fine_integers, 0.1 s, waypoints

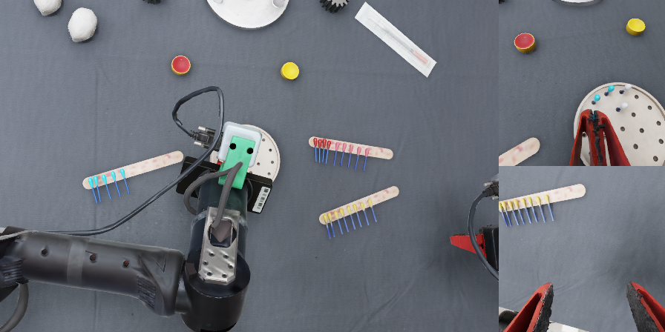R 256 -262 126, 7 19 -98, 15 -97 -18, 49. L 383 57 67, 69 -23 -69, -27 -96 5, 4. Camera 300 191 719, 9 -24 -97, -3 -97 24
25584,-26242,12637,-29492,-2070,-1175,4947,38318,5725,6691,27331,-3511,11605,431

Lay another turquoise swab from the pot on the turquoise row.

25628,-26242,12673,-29496,-2089,-1175,4976,38965,7354,9061,27744,-3070,10769,0
